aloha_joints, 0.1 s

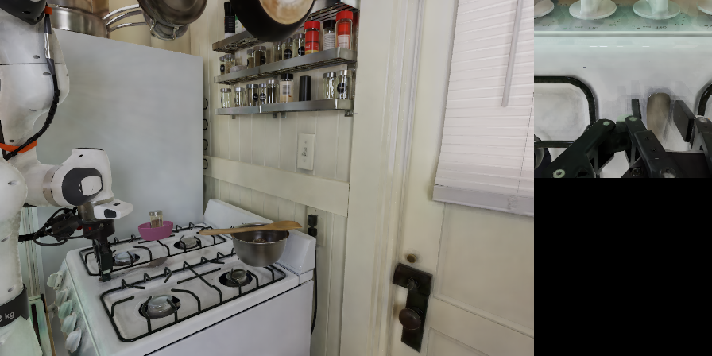R joints 18 -5 28 -174 3 171 44, 226 209 43, 5 0 -100, 3 100 0, 36. Camera 68 -656 451, 64 75 -17, 76 -64 2
[0.308, -0.079, 0.489, -3.031, 0.044, 2.993, 0.762, 0.42]

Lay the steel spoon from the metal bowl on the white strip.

[0.424, -0.326, 0.416, -3.010, 0.235, 2.727, 0.601, 0.50]
